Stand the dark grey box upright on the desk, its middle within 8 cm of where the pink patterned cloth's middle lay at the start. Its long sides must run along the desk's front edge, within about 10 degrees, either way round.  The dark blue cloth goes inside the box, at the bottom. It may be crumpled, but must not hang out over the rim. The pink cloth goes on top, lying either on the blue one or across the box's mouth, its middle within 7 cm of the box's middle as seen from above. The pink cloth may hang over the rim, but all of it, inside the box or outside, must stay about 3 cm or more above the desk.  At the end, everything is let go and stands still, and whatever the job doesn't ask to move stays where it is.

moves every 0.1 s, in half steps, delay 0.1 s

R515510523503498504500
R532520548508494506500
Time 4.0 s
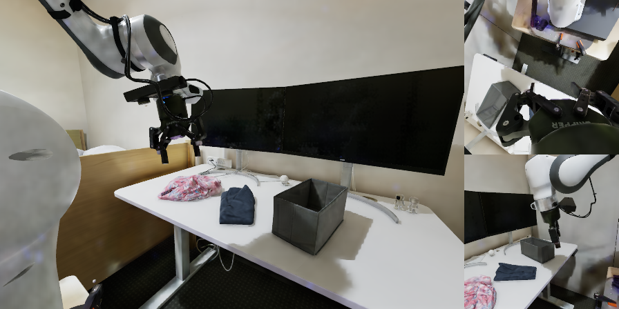C512 R469532364521594473404525514089e434429271

R532520548508494506500
R545524558507494508500
R551526568506492510500
R559528583510490512500
R550522570507490508500
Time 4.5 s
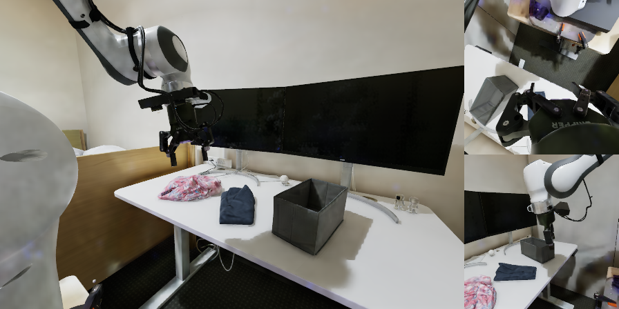C512 R473536372517596479403520512089e437428276

R553526572507490508500
R553526576507490508500
R560528586512488508500
R552522571508490506500
R553524572508490506500
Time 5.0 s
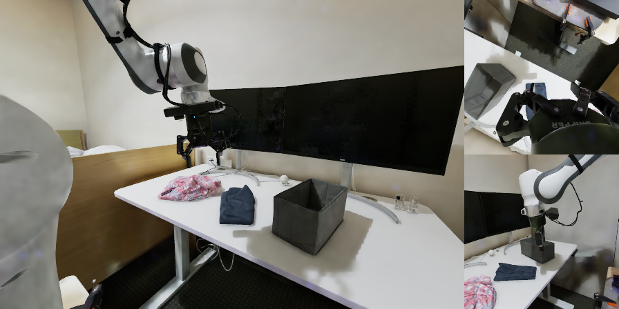C512 R481541384512598485401514508089e444428287

R553526576509490509500
R558528585511490510500
R550522570509492509500
R549528572511492510500
R548532578512490513500
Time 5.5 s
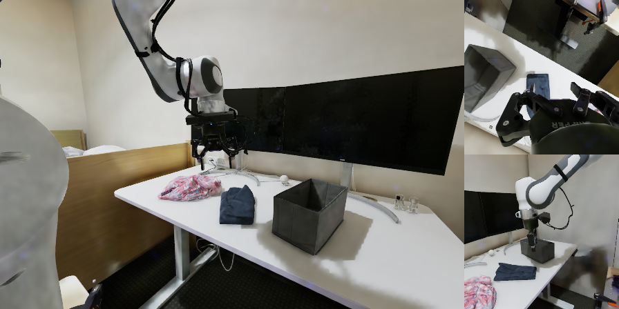C512 R490546395509599490401509504089e451429298

R549536585513490513500
R541530570510492512500
R543538571508494511500
R544544574509494509500
R547550580511492510500
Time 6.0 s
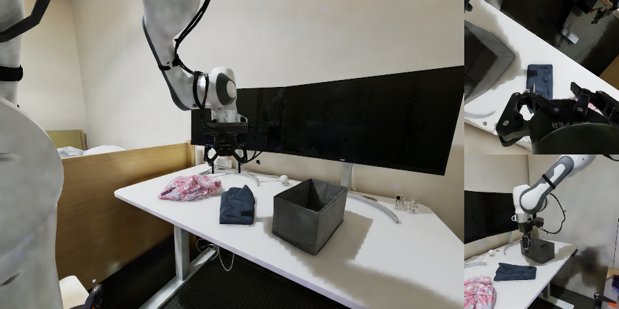C512 R497553405504600496400504499089e458433308

R540540567509494509500
R541548565505496507500
R540550563504498504500
R537552564
R536550558
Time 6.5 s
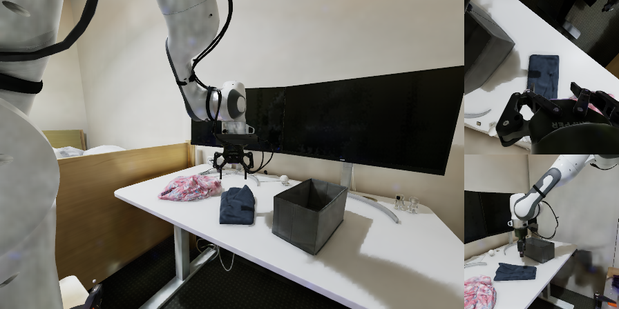C512 R503562415500600498400500497089e465439318

R530534547
R528528539
R526522533
R525520531
R524518528
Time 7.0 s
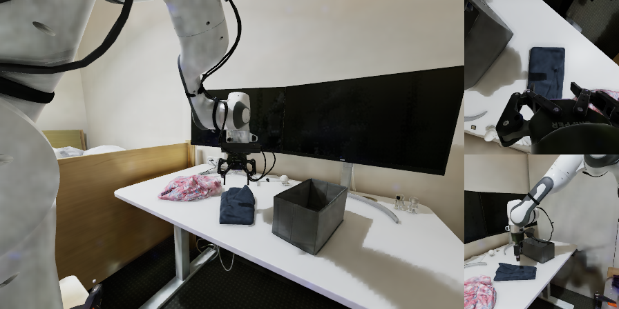C512 R506569421499600499400499498089e469444325

R523516525
R524514523
R522514522
R522514522
R521510520
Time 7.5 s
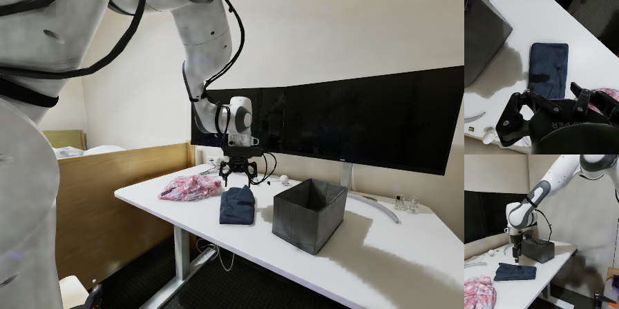C512 R507573423498600499400498498089e471447328

R519506516
R518502513502496496500
R517498511503496495500
R517498511503496495500
R516498508
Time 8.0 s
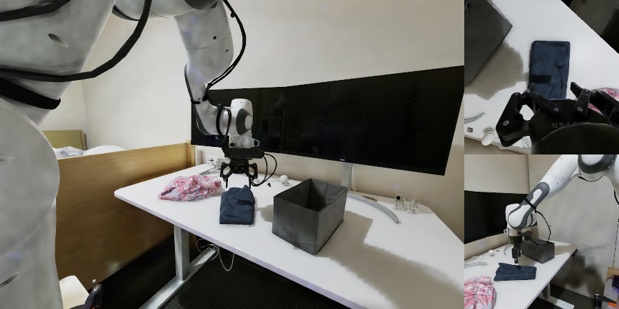C512 R508574424498600499400498498089e472448329

R512498506
R506500505
R503500504
hold
hold
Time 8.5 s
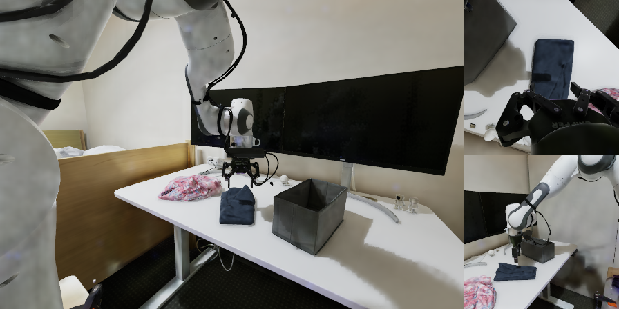C512 R510574425500600500400500496089e472448329

hold
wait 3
R499506502
R498512504
R498514504
R499518506
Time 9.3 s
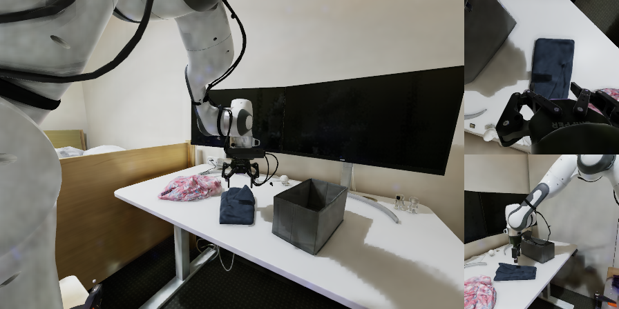C512 R510574425500600500400500496089e472449330

R499518506499498502500
R499518506
R499518506
R498518508
R498516508
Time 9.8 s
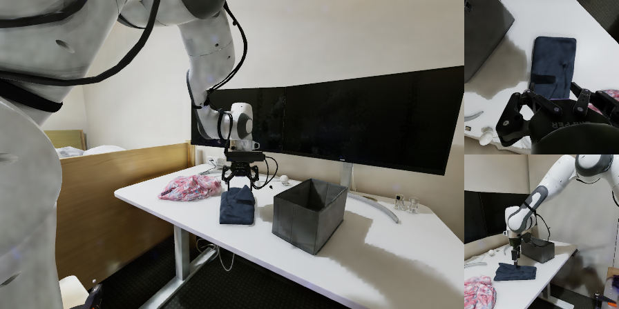C512 R509578426500600500400500495089e473450331

R498518508
R498518508500498500500
R499516506
R501518507
R501518507
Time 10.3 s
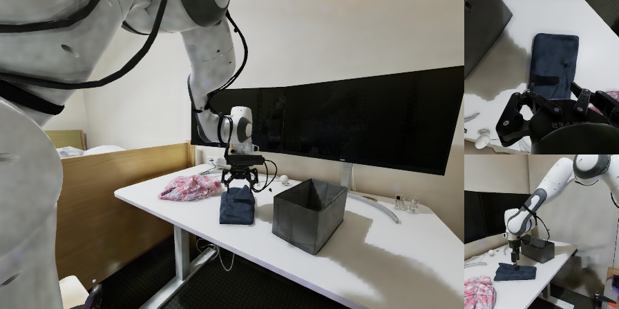C512 R509581427500600500400499495089e473452333

R501516507500498500500
R499518506
R499518506
R499518506
R500518504
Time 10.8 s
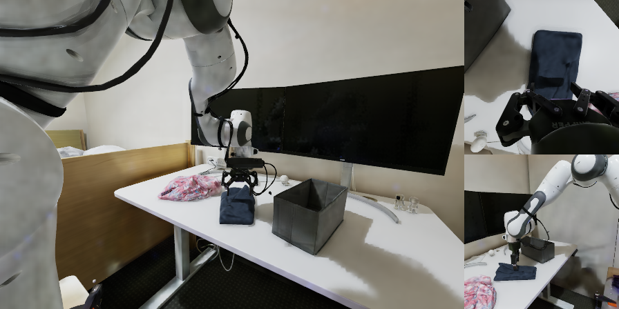C512 R509584428500600499400499494089e474454335

R501518503
R501516503
R501518503
R501518503
R501516503
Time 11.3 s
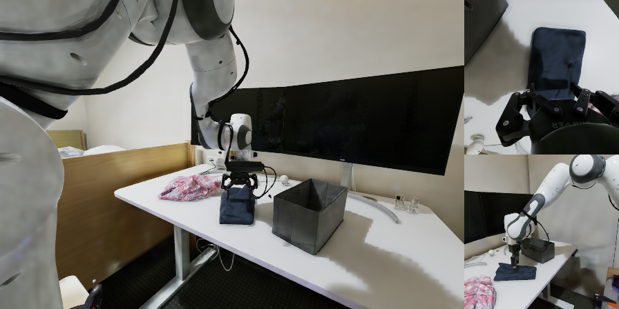C512 R509588428499600499400499493089e475456336

R501518503
R501518503
R499516502
R499518502
R499518502
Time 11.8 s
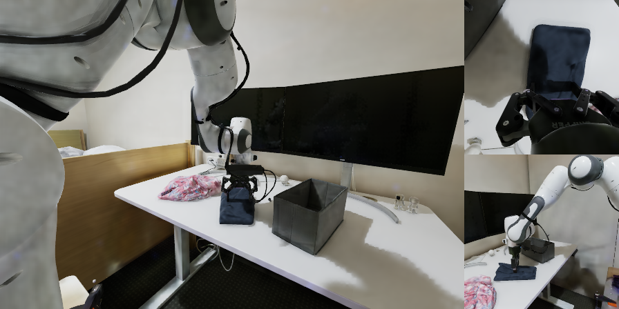C512 R509591428499600499400499493089e476457337

R501516503
R501518503
R501522503
R501526503
R500500500
